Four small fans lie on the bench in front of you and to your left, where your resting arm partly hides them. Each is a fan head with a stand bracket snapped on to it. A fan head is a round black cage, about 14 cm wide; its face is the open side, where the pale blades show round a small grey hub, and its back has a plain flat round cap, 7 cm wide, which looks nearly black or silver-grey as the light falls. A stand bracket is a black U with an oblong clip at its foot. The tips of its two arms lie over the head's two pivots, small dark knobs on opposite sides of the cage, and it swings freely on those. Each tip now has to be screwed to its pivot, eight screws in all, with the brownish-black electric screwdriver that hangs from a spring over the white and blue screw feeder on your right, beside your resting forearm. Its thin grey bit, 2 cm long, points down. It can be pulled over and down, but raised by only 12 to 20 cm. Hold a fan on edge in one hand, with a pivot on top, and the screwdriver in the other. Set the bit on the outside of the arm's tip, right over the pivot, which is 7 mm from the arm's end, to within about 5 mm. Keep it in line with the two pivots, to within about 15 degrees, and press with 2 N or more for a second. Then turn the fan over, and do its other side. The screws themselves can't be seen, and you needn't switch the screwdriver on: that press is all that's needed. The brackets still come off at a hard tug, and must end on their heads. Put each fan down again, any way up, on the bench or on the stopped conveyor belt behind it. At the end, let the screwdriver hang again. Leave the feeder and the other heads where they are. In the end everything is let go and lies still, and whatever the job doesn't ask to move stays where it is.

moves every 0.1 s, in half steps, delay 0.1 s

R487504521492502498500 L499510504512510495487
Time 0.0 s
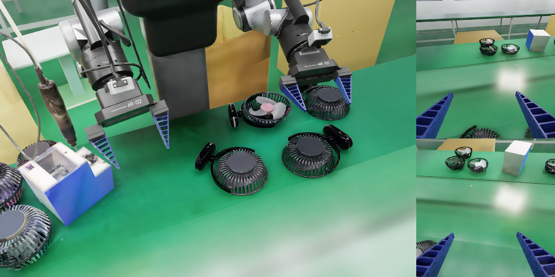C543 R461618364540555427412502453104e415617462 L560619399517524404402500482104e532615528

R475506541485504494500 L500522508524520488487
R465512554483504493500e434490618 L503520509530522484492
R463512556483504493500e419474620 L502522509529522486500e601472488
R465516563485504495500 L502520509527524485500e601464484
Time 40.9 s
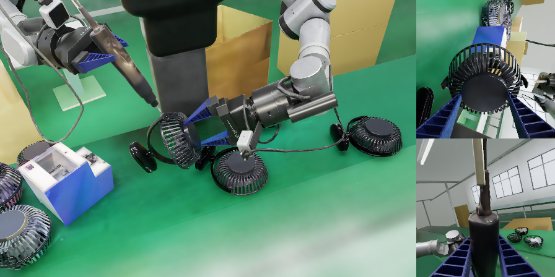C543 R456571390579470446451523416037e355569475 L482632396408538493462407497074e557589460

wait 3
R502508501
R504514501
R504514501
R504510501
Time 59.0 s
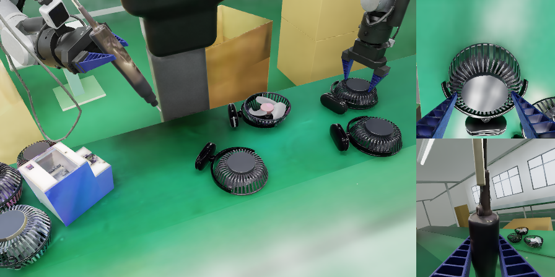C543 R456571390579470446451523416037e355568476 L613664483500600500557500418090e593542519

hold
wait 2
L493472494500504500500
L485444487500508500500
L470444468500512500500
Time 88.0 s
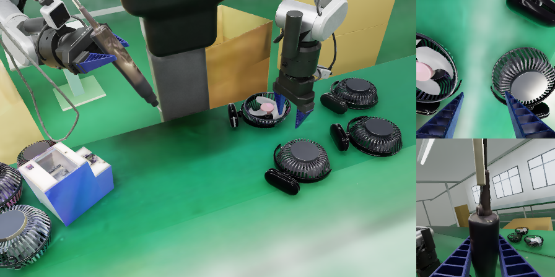C543 R456571390579470446451523416037e355569476 L546655433500600500548500413066e588564482

L474500559500524500489
L473502563500526500494
L475502563500526500500
L484500539502514501500
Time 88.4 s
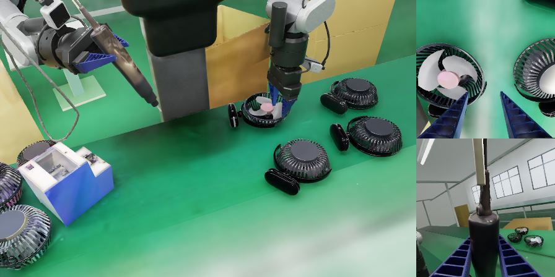C543 R456571390579470446451523416037e355569476 L541655445500600499533499405054e590564487

L485504531502512501500
L486506533500514500500
L486508540500516500500
L491504524500510500500
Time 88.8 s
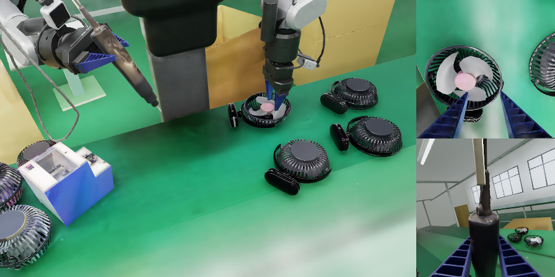C543 R456571390579470446451523416037e355569476 L538656452500600500523500403054e590564490

L492506519502508501500
L494506515500508500500
L493508517500508500500
L494506515500508500500
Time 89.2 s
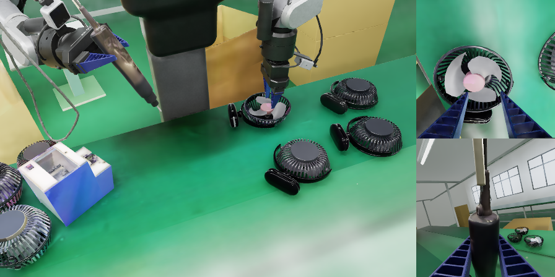C543 R456571390579470446451523416037e355569476 L537657456500600500517500402054e591564491

L494506513500506500500
L494506513500506500500e499512510
L494506515502506501500e499512510
L494502507
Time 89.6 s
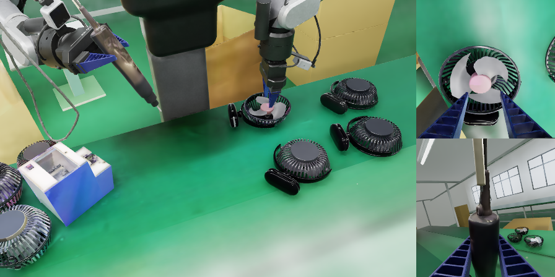C543 R456571390579470446451523416037e355569476 L536658459500600500513500401054e591565492

hold
hold
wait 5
L499506502500502500500
L503510505
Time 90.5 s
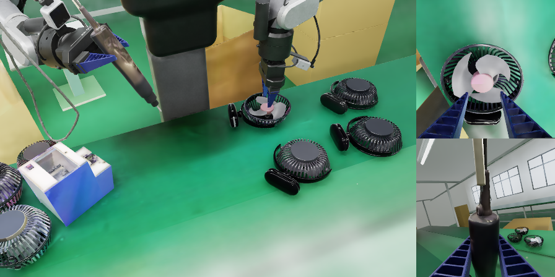C543 R456571390579470446451523416037e355569476 L536659459500600500512500401054e590566493

L504514507500504500500
L504514507
L505514506
L503516503
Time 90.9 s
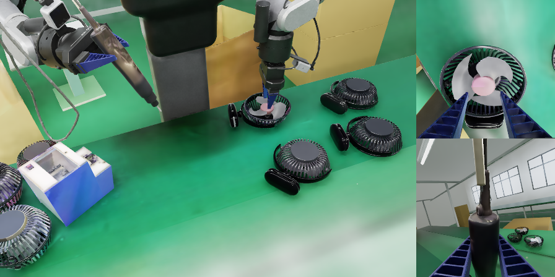C543 R456571390579470446451523416037e355569476 L536661460500600500509500400054e590567493

L499514502
L499514502
L499512502
L501512502
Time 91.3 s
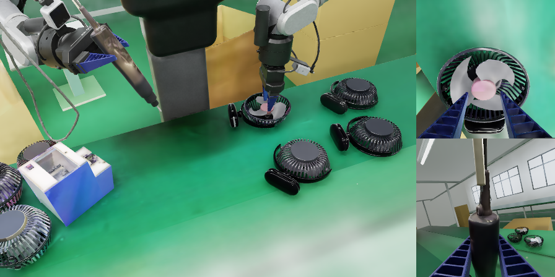C543 R456571390579470446451523416037e355569476 L536663460500600500510500400054e590569493

L499510502
L499508502
L499508502
L501508502
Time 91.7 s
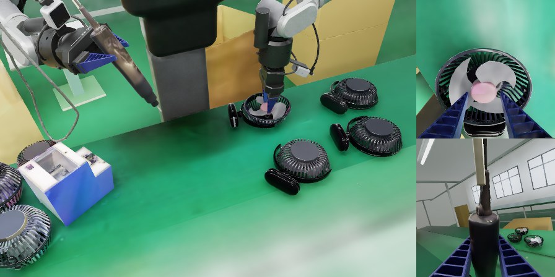C543 R456571390579470446451523416037e355569476 L536665460500600500509500400054e590570493

L501506502
L499506502
L500506500
L499506502
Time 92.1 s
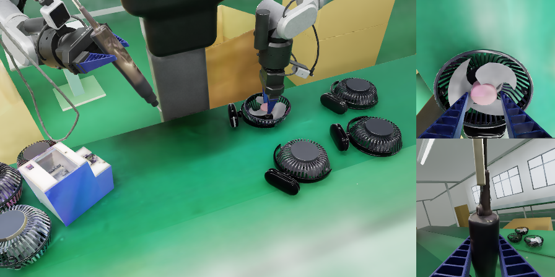C543 R456571390579470446451523416037e355569476 L536666460500600500509500400054e590570493

L501506502
L499504502
hold
hold
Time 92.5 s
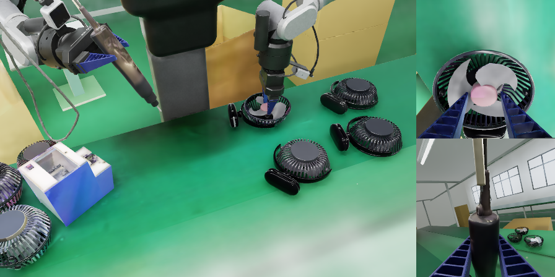C543 R456571390579470446451523416037e355569476 L536666460500600500509500400054e589570493

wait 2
L500502500500500500476
L500500500500500500476
L500500500500500500486
hold
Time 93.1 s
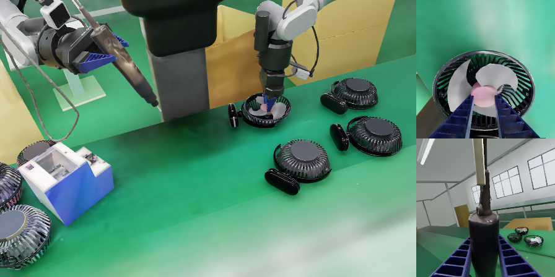C543 R456571390579470446451523416037e355569476 L536667460500600500509500400034e589571493

hold
hold
L500500500500500500506
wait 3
L500500500500500500515
L500500500500500500515
L500500500500500500511
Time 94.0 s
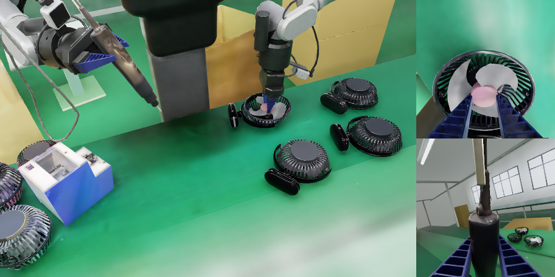C543 R456571390579470446451523416037e355569476 L536667460500600500509500400043e589571493

hold
hold
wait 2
L501472496504496501500
L504444495508492502500
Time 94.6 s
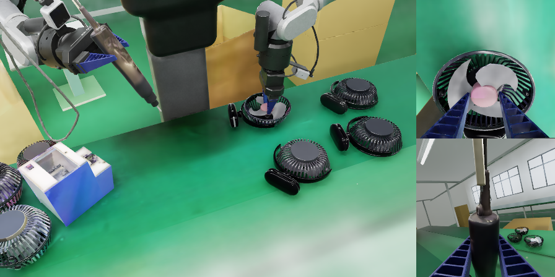C543 R456571390579470446451523416037e355569476 L536666461500600502510502401049e589570493

L517448463513482504473
L524470447521476506473
L521488452512484503484
L518496460510486501500
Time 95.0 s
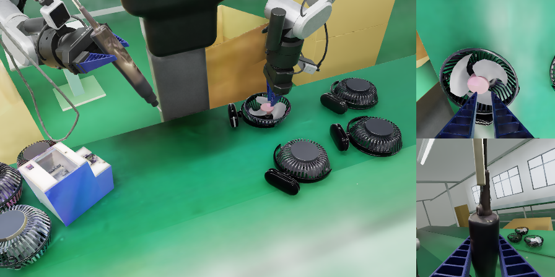C543 R456571390579470446451523416037e355569476 L539658455495599513521513403024e589566488

L515498465515484505500
L519496456513482504500
L515498471508488500500
L511498476506492500500
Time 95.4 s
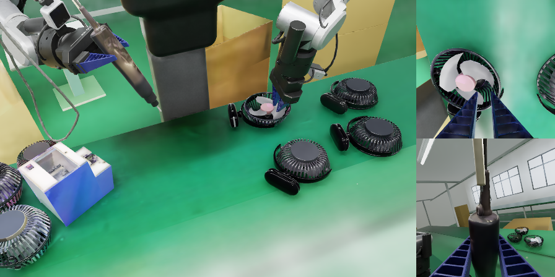C543 R456571390579470446451523416037e355569476 L542658449491597521531523408023e587567483

L506498479508492502500
L508498479508490502500e489514486
L507498483508492502500e491514489
L505500485507492504500
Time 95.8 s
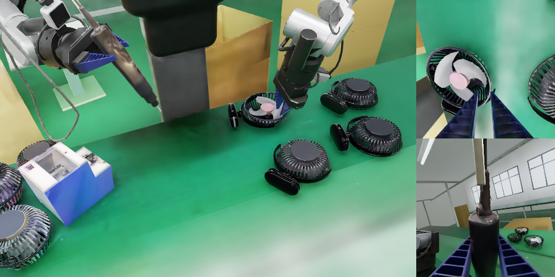C543 R456571390579470446451523416037e355569476 L543658445489596526535528411023e586569480

L506500485506492502500
L507498483506494502500
L503496488
L502496492
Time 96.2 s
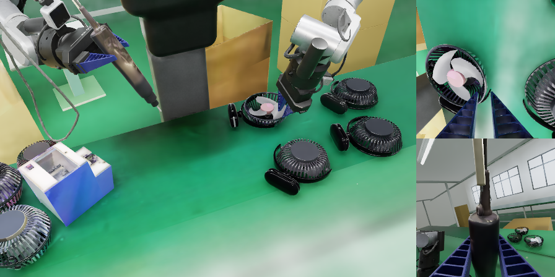C543 R456571390579470446451523416037e355569476 L544658443486594530539533414023e584570478

L499498496
L499498498
hold
hold
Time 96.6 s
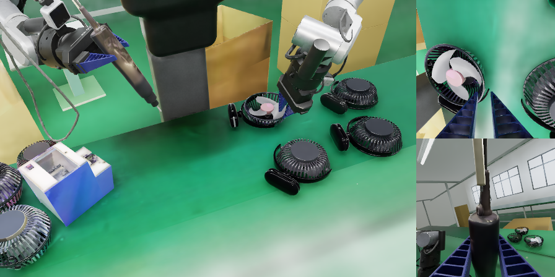C543 R456571390579470446451523416037e355569476 L544658442486594530539533414023e584570478

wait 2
L497514503
L496526507
L496532513
L499522510
L498518508
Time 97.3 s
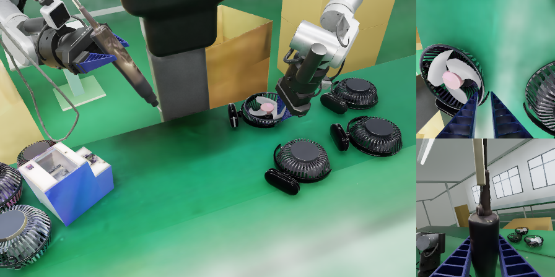C543 R456571390579470446451523416037e355569476 L544661443486594530539533414023e583572478

L498518506
L500520508
L500518508
L498518508
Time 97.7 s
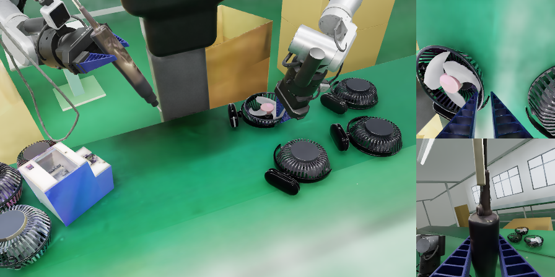C543 R456571390579470446451523416037e355569476 L543664444486594530539533414023e583573478

L498518508
L500514506
L501508504
L501506502
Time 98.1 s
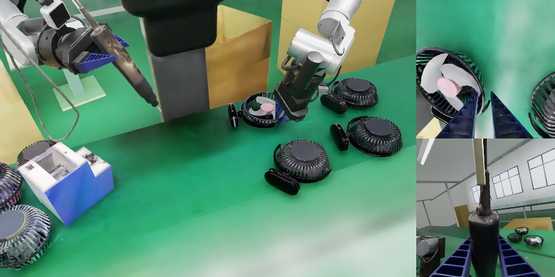C543 R456571390579470446451523416037e355569476 L543666445486594530539533414023e583574478

L501504504
L501504504
L501504502
hold
hold
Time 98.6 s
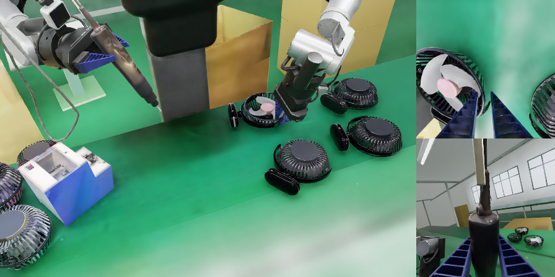C543 R456571390579470446451523416037e355569476 L543667445486594530539533414023e583575478

hold
hold
L498500499500498500478
L500500500500498500478
L500500500500500500490
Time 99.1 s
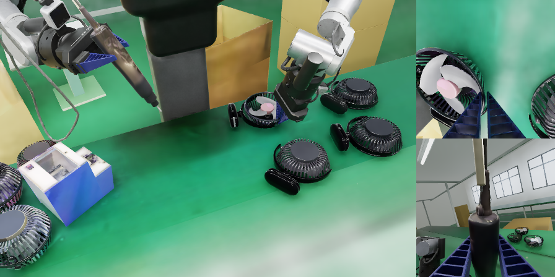C543 R456571390579470446451523416037e355569476 L543667445486594530539533414008e583575479

hold
hold
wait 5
L493470494
L487442488
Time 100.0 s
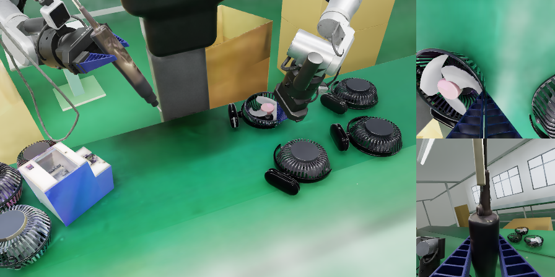C543 R456571390579470446451523416037e355569476 L543666445486594531539534415004e583574478

L470426466490510505497
L457430454484520512497
L471458471489514509497
L491484487496504501497
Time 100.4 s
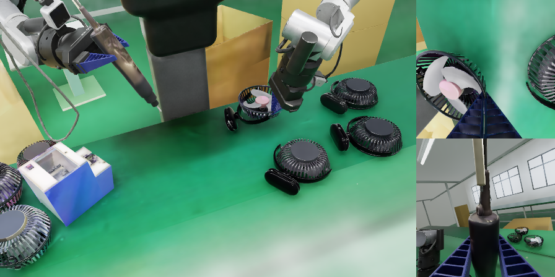C543 R456571390579470446451523416037e355569476 L537654440484595526531530410004e583570476

hold
hold
hold
hold
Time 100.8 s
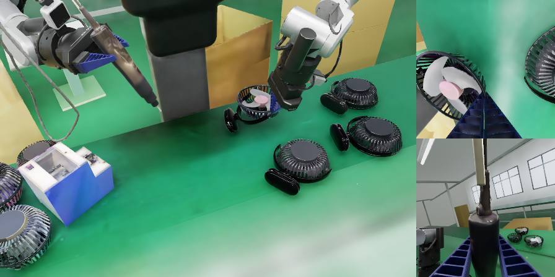C543 R456571390579470446451523416037e355569476 L536653439484595525530529409004e583570476

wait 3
R490500497503502497490 L479482486491512508497
R483502493506502493490 L459466471483524514497
R485500494506500493490 L464470473486518511497
R485500494506500493490 L463472470486518511497
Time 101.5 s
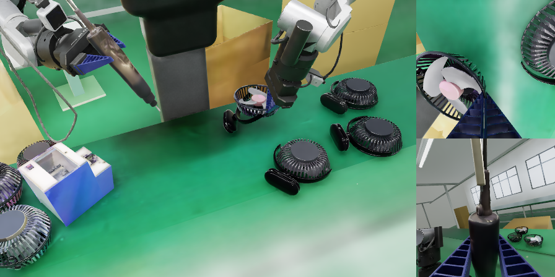C543 R454572390578469445451526417037e355569477 L532650436482596521520525405004e583569475

R481502492507502492490 L454470464481524513497
R483502493504502495490 L462474468485518510497
R483502493504500493490 L461476470486518511497
R481502492507500492490 L453472461483524514497
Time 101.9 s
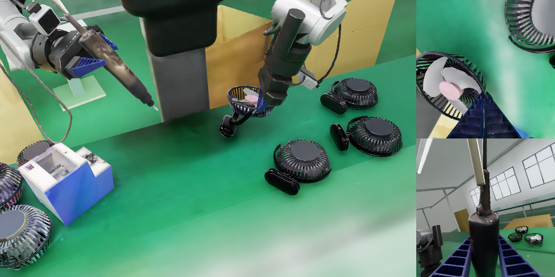C543 R451572388576467443452532418037e355568477 L524645430477596514505516401004e581568472

R485504494506502495490 L463478468486516511497
R494502498 L463478468486516511497
L453474463481524513497
L462478468486516513497
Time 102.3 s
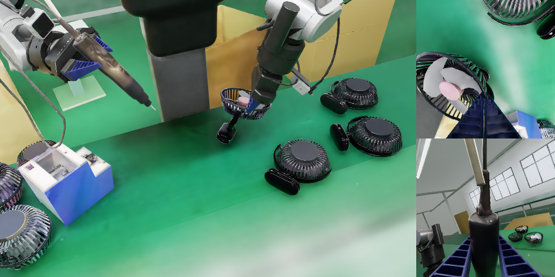C543 R449573387574467442453535419037e355568477 L516640424471595508489505401004e579569469

L464482473486518511497e486516490
L452478465481524513497e480518484
L462482474488516511497
L467484471488516511497
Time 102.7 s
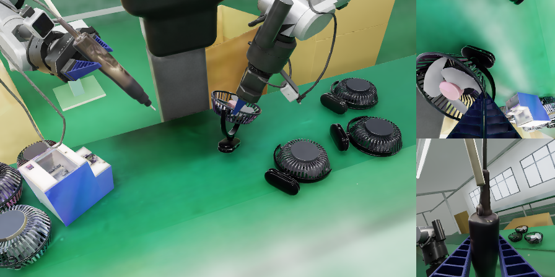C543 R449573387574467442453535419037e355568477 L508636418464593503474493404004e576571466

L453478463481524513497
L440474457478528517497
L444474458478530517497
L445474459478528518497
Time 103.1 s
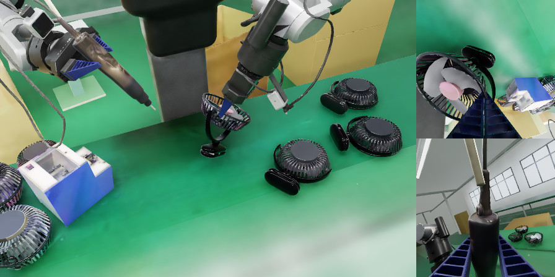C543 R449572387574467442453535419037e355568477 L498632411456590499458478412004e572572462

L445474459478528518497
L447476461480528517497
L447474461480528517497
L449474462478526517497
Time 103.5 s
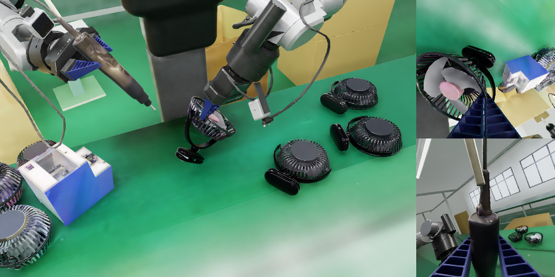C543 R449572387574467442453535419037e355568477 L487628404445583496443459428004e565574457

L451476462478526517497
L471484477488516511497
L475486478491512510497
L473486477486516511497
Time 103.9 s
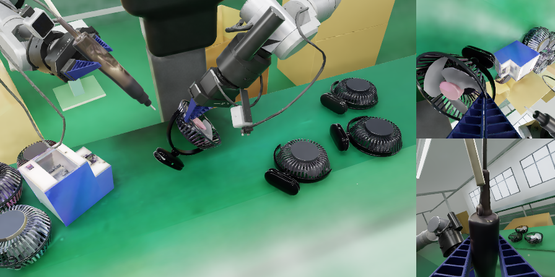C543 R449572387574467442453535419037e355568477 L479624398437577496437446444004e559575453

L469484478488516511497
L484490485494508507497e478508491
L487492488497504503497
L487494486497504503497
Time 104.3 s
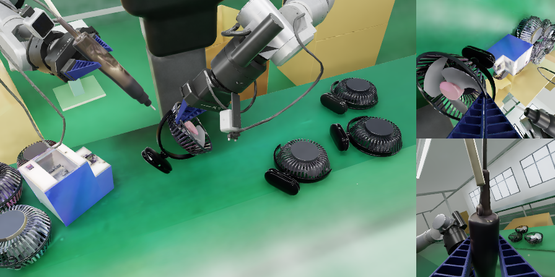C543 R449572387574467442453535419037e355568477 L474622395432574498435439454004e554576451

L486494485
L487492488497502503497
L490494491
L491494489
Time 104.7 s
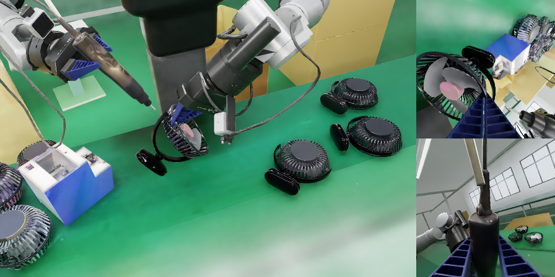C543 R449572387574467442453535419037e355568477 L472622393432573498435438456004e551576449

L489492488499502504497
L488492490
L493494494
L497496497
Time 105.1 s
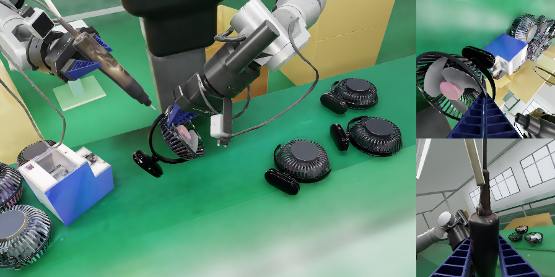C543 R449572387574467442453535419037e355568477 L470621391431572498435437457004e549575448

hold
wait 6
R504508501
R506516502
R504514501
